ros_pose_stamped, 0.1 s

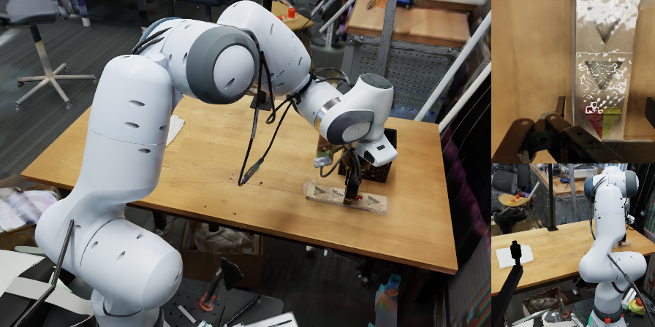R 513 -353 27, 0 1 -100, 100 5 0, 80. Camera -300 -320 805, 71 23 -66, 30 -95 1
pose: {position: {x: 0.5126, y: -0.3532, z: 0.0271}, orientation: {x: -0.688, y: -0.726, z: -0.006, w: 0.003}}
gripper: {position: 0.0795}

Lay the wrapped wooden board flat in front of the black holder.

pose: {position: {x: 0.5082, y: -0.3518, z: 0.0921}, orientation: {x: -0.689, y: -0.725, z: -0.002, w: 0.001}}
gripper: {position: 0.0797}
